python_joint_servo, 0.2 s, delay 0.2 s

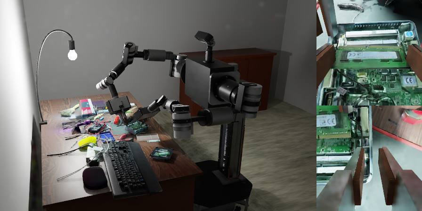R joints 6 85 -24 -57 144 62 -77, 526 -76 54, -21 53 -82, 93 36 0, 12. L joints -5 83 17 -108 -47 39 -56, 457 -51 68, 31 -68 -66, -93 -36 -5, 63. Camera 947 1676 824, -32 -88 -34, -94 34 0
right.servo_j([0.098, 1.481, -0.412, -0.988, 2.506, 1.079, -1.349])
right.gripper.move(0.012)
left.servo_j([-0.089, 1.441, 0.289, -1.893, -0.828, 0.677, -0.973])
left.gripper.move(0.063)

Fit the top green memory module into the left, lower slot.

right.servo_j([0.092, 1.483, -0.414, -0.986, 2.504, 1.076, -1.352])
right.gripper.move(0.011)
left.gripper.move(0.059)
